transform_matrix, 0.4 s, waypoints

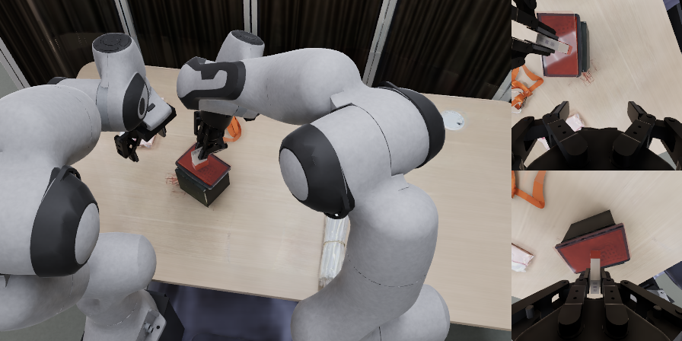R 389 153 163, -28 31 -91, -74 -67 0, 14. L 358 275 194, 0 0 -100, -89 45 0, 85. Camera -225 -111 1106, 52 11 -85, 19 -98 -1
right matrix: 0.610 -0.740 -0.284 0.389 -0.670 -0.673 0.315 0.153 -0.424 -0.002 -0.906 0.163; gripper: 0.014
left matrix: -0.453 -0.891 0.005 0.358 -0.891 0.453 0.005 0.275 -0.006 -0.002 -1.000 0.194; gripper: 0.085

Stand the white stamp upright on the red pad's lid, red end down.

right matrix: 0.610 -0.740 -0.282 0.389 -0.670 -0.672 0.316 0.152 -0.424 -0.004 -0.906 0.163; gripper: 0.043
left matrix: -0.453 -0.892 0.003 0.358 -0.892 0.453 0.005 0.274 -0.006 0.000 -1.000 0.193
